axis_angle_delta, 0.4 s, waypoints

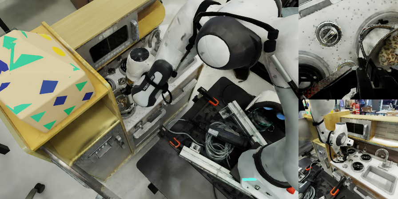R 597 103 71, 11 9 -99, 33 93 12, 7. Camera 191 364 976, 33 -30 -89, -68 -74 0

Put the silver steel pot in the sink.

position: -0.2 0.0 2.4; rotation: -0.35 0.66 -0.67 0.8; gripper: 0.0
